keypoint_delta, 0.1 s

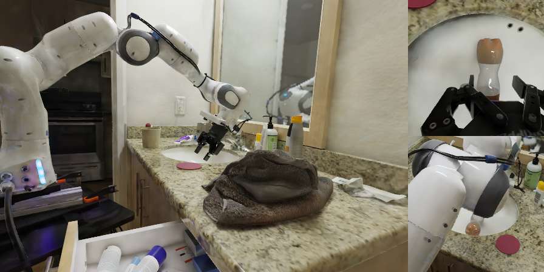R -5 221 963, -54 83 -13, -57 -24 79, 71. Camera 216, 1 14 99, 100 -4 0

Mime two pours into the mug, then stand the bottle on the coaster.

R489524502504502496499500503
